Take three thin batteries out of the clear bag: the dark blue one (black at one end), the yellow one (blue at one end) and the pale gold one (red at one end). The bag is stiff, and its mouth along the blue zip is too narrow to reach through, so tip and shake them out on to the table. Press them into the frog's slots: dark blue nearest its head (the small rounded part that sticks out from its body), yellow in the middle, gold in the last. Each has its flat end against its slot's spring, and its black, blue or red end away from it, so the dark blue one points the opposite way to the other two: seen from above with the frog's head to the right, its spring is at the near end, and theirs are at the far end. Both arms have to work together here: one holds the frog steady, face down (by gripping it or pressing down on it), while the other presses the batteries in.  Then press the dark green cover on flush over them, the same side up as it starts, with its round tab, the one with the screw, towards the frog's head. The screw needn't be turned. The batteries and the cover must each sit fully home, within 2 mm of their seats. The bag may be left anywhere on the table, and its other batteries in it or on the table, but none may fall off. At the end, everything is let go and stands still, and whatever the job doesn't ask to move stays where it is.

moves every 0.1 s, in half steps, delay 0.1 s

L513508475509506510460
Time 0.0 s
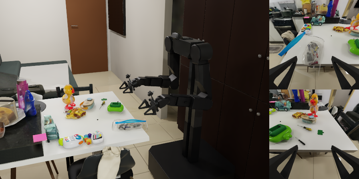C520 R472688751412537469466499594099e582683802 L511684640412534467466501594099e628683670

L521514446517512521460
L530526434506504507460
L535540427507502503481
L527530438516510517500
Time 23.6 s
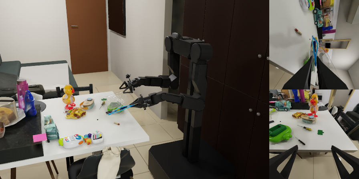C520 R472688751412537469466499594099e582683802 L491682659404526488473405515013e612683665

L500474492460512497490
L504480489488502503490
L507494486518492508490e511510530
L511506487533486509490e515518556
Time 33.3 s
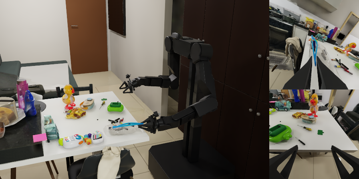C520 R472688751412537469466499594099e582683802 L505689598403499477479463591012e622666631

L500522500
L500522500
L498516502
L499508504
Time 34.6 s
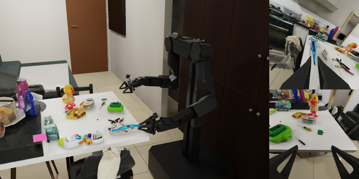C520 R472688751412537469466499594099e582683802 L504691598403500476478461590027e621667631

L499490496498500502508
L499488496
L500492498
L502492498
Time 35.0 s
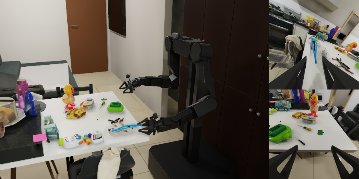C520 R472688751412537469466499594099e582683802 L504692598403501477478461590044e621667631

L502474489
L506456480
L503442477500500498500
L504442470497500495500
L498454474498506482500
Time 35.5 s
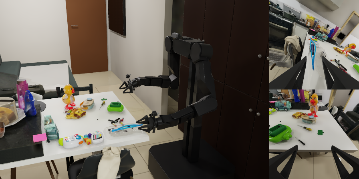C520 R472688751412537469466499594099e582683802 L503687597403504478478460589044e622665630

L492468481502510471500
L488468482499510469500
L478460486500512471500
L477462489500514471500
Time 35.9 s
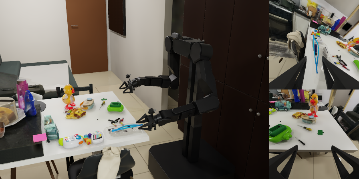C520 R472688751412537469466499594099e582683802 L503686595405528484474461589044e622661624

L480468484499512469500
L483472481501510467500
L481472482501510469500
L483476479501510469500
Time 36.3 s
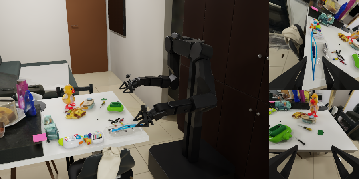C520 R472688751412537469466499594099e582683802 L499682595414550495474465590044e615654618

L484480477501508467500
L488486472500508465500
L488486472502508465500
L487484470503506467500
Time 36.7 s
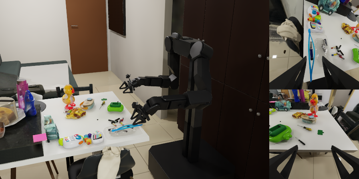C520 R472688751412537469466499594099e582683802 L495680595429570504474469592044e605647613

L489486472503506469500
L493492479501502479500
L492498481502502481500
L493502489502508473500
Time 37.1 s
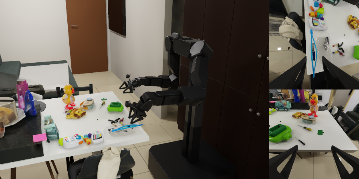C520 R472688751412537469466499594099e582683802 L493677591444582508473473592044e595639610

L490512494502502481500
L485506499
L498516502
L501518504
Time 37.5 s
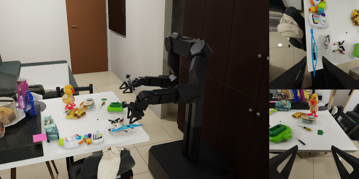C520 R472688751412537469466499594099e582683802 L491676590451587511473473592044e590635609

L503516503
L502514502
L502512502
L502512502
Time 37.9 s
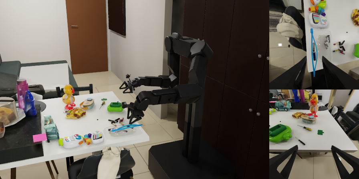C520 R472688751412537469466499594099e582683802 L491677590451587511473473592044e590636609

L502512502
L502510502
L502506502
hold
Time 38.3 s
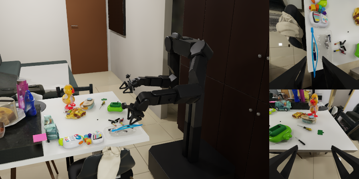C520 R472688751412537469466499594099e582683802 L492678590452587510472474592044e590636610

hold
hold
L500500500500500500460
L500500500500500500460
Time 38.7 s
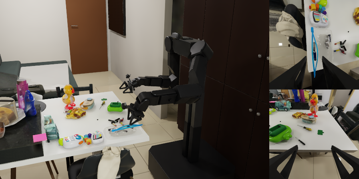C520 R472688751412537469466499594099e582683802 L492678590452587510472474592037e590636610

L500500500500500500470
L500500500500500500491
hold
hold
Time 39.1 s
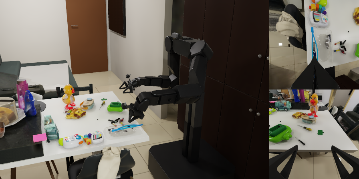C520 R472688751412537469466499594099e582683802 L492678590452587510472474592000e589636610

hold
L498506502503502495500
L499512504504504491500
L495514503504502489500
L492504500504502489500
L489496498504502489500
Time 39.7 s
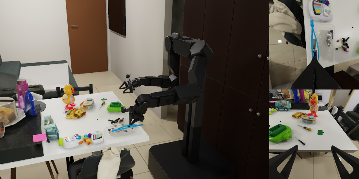C520 R472688751412537469466499594099e582683802 L493684592459590513472474592000e588636610

L491498498503500493500
L495502497501500496500
L498508498501502496500e487480495
L496506499501502496500e483478496
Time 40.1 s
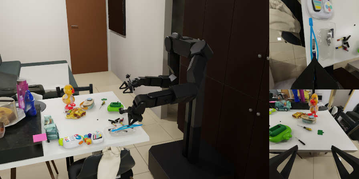C520 R472688751412537469466499594099e582683802 L492685593465592516472473592000e584635611

L497498495501500496500
L498500492
L495504497
L493504504
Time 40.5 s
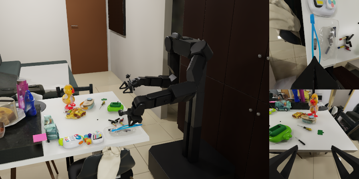C520 R472688751412537469466499594099e582683802 L492688593468593517472474592000e581632611

L493506504
L492508502
L494510501
L495514503e488490501
